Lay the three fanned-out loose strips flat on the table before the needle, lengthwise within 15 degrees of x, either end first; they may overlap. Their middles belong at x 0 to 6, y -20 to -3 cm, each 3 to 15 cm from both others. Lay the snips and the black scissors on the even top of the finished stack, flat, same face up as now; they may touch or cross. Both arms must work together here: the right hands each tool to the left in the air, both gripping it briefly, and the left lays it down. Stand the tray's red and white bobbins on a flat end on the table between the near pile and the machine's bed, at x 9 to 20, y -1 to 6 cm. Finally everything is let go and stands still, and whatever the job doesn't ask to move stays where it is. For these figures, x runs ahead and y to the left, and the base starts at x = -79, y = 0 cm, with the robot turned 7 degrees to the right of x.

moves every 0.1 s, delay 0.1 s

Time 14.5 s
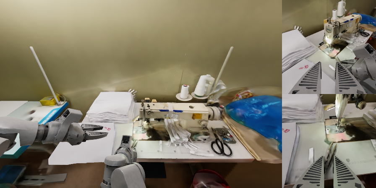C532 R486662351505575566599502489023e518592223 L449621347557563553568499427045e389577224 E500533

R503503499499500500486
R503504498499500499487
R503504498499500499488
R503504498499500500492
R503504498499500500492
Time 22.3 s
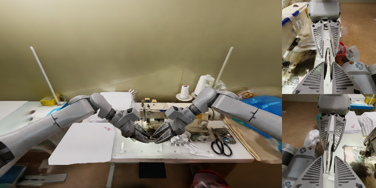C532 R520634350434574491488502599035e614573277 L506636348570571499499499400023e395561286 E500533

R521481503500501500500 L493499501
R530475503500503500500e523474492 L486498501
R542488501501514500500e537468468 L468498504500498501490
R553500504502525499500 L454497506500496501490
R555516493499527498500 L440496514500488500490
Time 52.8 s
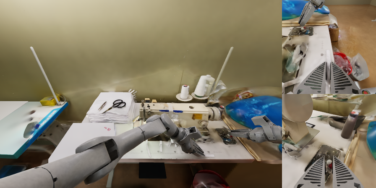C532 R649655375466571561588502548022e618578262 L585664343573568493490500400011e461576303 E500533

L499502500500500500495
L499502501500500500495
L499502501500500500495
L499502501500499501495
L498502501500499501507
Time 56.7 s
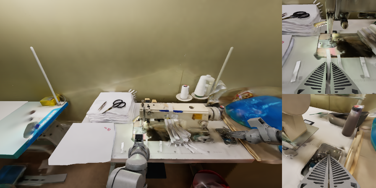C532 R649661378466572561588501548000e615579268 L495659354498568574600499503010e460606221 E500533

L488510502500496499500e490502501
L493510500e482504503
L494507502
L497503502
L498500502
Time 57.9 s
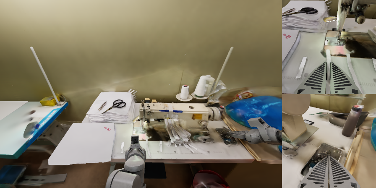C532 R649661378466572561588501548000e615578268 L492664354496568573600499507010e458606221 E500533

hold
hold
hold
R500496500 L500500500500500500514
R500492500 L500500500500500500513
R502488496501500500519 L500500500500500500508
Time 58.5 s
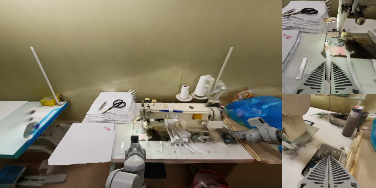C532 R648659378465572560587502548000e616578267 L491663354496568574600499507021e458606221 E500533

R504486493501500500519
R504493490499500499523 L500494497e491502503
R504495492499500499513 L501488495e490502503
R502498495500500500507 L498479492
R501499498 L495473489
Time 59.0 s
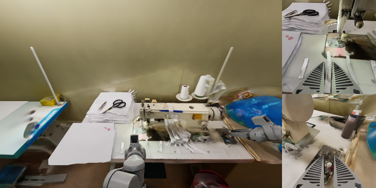C532 R650655375465571561588501548029e619577261 L491658353496567574600498507021e453607221 E500533

R500500500 L476476489500505501500
L458480491499508501500e458501496
L442481493499510502500
R500498501 L437478494500512501500
L437479494500512501500
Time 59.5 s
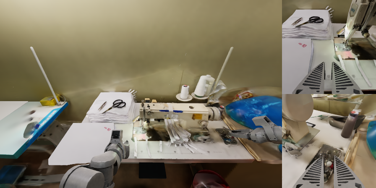C532 R650655375465571561588502548030e619577261 L467646350506567574600497494021e436604219 E500533

L440481493500511502500
L442483492499511502500
L443484492499511502500
L444486493499511502500
L446487494499510501500
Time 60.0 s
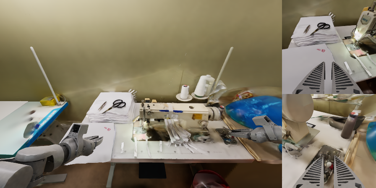C532 R650655375465571561588501548030e619577261 L436635348520567572597499475021e408591214 E500533

L455490494499508501500
L464494495499506501500e470463491
L477498496499504500500e479472494
Re503496498 L484501496499503501500
Re503496498 L493502497
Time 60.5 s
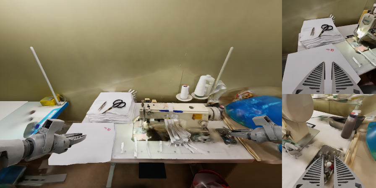C532 R649655374464571561587502549030e619577261 L419630346526567570594499465021e394577210 E500533

R504498502 L497502499
L498502499
L498502499
L498502499
L499502500
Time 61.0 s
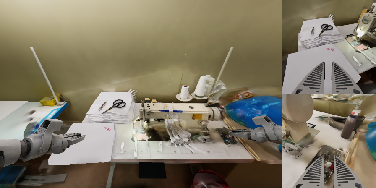C532 R650655375465571561588501548030e620576261 L418630346527567569594499465021e393575210 E500533

L499502500
hold
hold
hold
R499506501500500500495
R499511501500500500495
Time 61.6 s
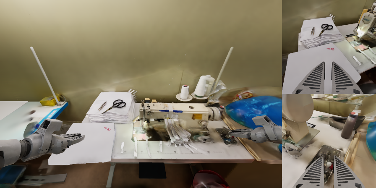C532 R650655375465571561588501548028e619576261 L418630346526567569594499465021e393575210 E500533

R498511502499500500494
R498509502499500500494
R497506501500500500494
R497506500
R498507499
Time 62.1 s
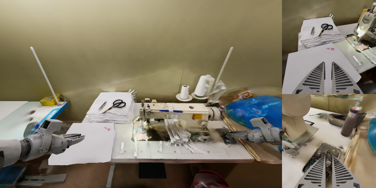C532 R650659376466572561588501548017e617578264 L418631346526567569594499465021e393575210 E500533

R498506499
R495504498
R494503496
R494502494
R495503493
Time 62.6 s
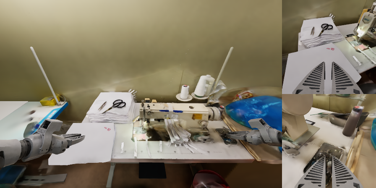C532 R648660376466571561588501548017e617578262 L418631346526567569594499465021e393575210 E500533

R495503492
R496503493
R500503494
R503503495
R503501497
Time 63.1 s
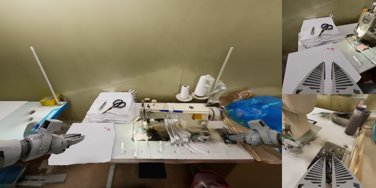C532 R647661373466572561588501548017e619578257 L418631346526567569594499465021e393575210 E500533

hold
hold
hold
hold
hold
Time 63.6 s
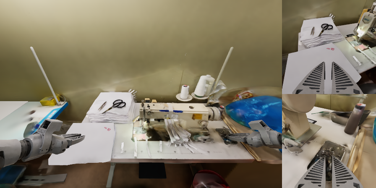C532 R647661373466572561588501548017e619578257 L418631346526567569594499465021e393575210 E500533

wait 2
R500494500
R500487500
R500484497
R502484496499503500500
R503491493499510500500
R503500489498515500500
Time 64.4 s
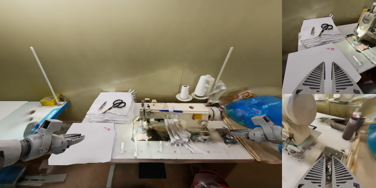C532 R648649376470569566591500541017e623574250 L418631346526567569594499465021e393575210 E500533

R499511479495518500500
R499511478495522500500
R497515474494524500506e490516464
R496515474494525501506e481530473
R494509480496526502506
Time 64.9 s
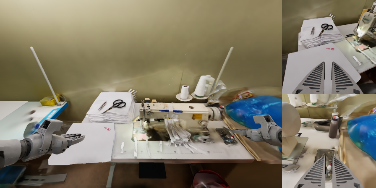C532 R651648370499571570600500501022e622576234 L418631346526567569594499465021e393575210 E500533

R495503486498525501500
R495501494500524501500
R495501500501524501500
R492503503501526501500
R492503506501527501500
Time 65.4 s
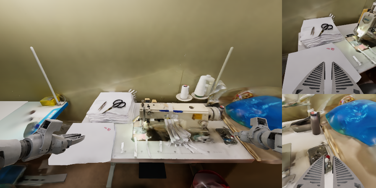C532 R652650365532572561589499454024e605593237 L418631346526567569594499465021e393575210 E500533

R491502508502526502500
R492500510503526502500e422529553
R494506509502519501500e428520548
R486515511501512504500e448508537
R494514509500506502500
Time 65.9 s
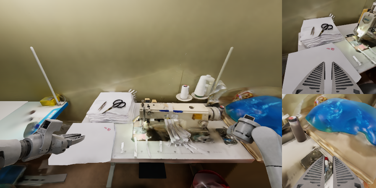C532 R650653367553571547565501424024e580605254 L418631346526567569594499465021e393575210 E500533

R500511507
R499506505
R498501502e493500505
R498499502e492500504
R496500501
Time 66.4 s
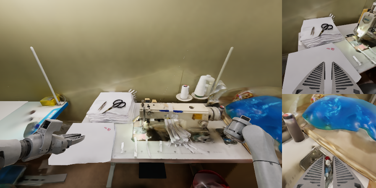C532 R651656369553571545564501423024e575605258 L418631346526567569594499465021e393575210 E500533

hold
hold
hold
hold
R501506501500501501495
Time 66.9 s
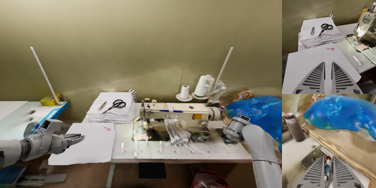C532 R650655369553571546564501423024e573605259 L418631346526567569594499465021e393575210 E500533

R503511502500502501495
R503509503500502500494
R501507503e483500509
R499506503e480500509
R493508503
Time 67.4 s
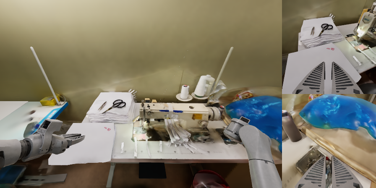C532 R652660369554572544562501422016e571605261 L418631346526567569594499465021e393575210 E500533

R497506502
R500505501
R500503501e490499504
Re490499504
R496501502501500501495
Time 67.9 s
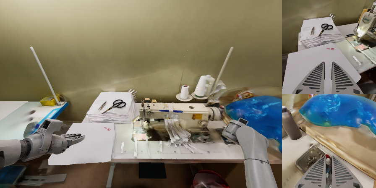C532 R651662369554572544562501422016e567605262 L418631346526567569594499465021e393575210 E500533

R499499501501500500495
R501499500500500500495
R501500500500500500495
R501500500500500500495
R500500500500500500495
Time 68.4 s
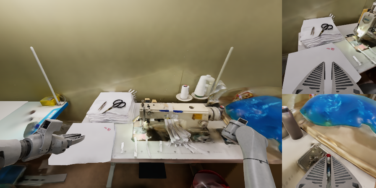C532 R651661370554572545563502422010e567605263 L418631346526567569594499465021e393575210 E500533

R500500500500500500495
R500500500500500500507
hold
hold
hold
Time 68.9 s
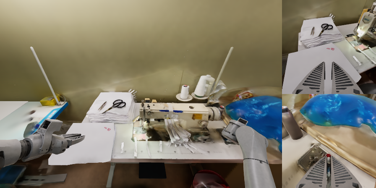C532 R651661369554572544563501422010e567605263 L418631346526567569594499465021e393575210 E500533

R500494500
R500488500
R497483498500497500500
R493482496500495500500e493500499
R483484484500486500500e501507476
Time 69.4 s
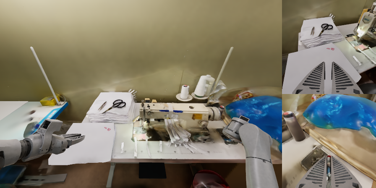C532 R651655369553571546565501424010e569605259 L418631346526567569594499465021e393575210 E500533

R467487478500477501500
R464489466499473499500
R460488463498470498500
R452491466498473498500e545491428
R447494471498477498500e538485437
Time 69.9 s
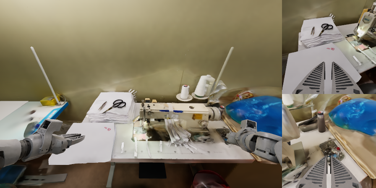C532 R630647358525571566592504462010e577607237 L418631346526567569594499465021e393575210 E500533

R441498480499482498500
R431501488500486499500
R427501493500488500500
R429500494500490500500e497497483
R429500495501490500500e500496485
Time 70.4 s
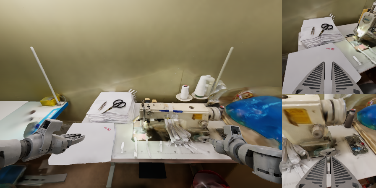C532 R596646352508571570599502487010e582604220 L418631346526567569594499465021e393575210 E500533

R430500495501490500500
R430500495501491500500
R430498497501491500500
R429496499502491500500e495503506
R430496499502491500500e494504509
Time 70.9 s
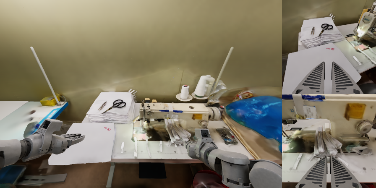C532 R558646350495570571600502505010e577605218 L418631346526567569594499465021e393575210 E500533

R431495499501490500500
R431495500502491500500
R430496500502491500500
R430497500501491500500
R432496503501491500500
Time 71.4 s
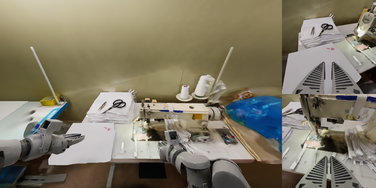C532 R521646349482569570597502523010e569607224 L418631346526567569594499465021e393575210 E500533

R432497504501491500500
R437499513501493500500e462503524
R442501522500494500500e458500528
R443503532499495500500
R448504543499497500500
